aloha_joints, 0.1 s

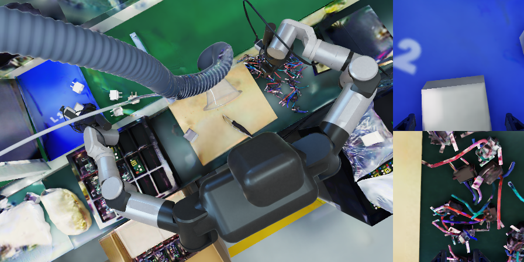R joints -64 -77 63 -97 -93 86 -67, 321 -334 129, -14 0 -99, 21 -98 -3, 21. L joints -49 56 -59 -52 32 30 17, 578 499 41, 67 33 -67, 48 -87 5, 65. Camera 208 93 1383, 3 -2 -100, -46 -89 0
[-0.854, 0.984, -1.022, -0.912, 0.555, 0.524, 0.298, 0.63, -1.120, -1.344, 1.093, -1.687, -1.617, 1.500, -1.166, 0.21]

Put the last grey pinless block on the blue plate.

[-0.828, 1.036, -1.008, -1.028, 0.521, 0.579, 0.247, 0.64, -1.120, -1.344, 1.093, -1.687, -1.617, 1.500, -1.166, 0.21]
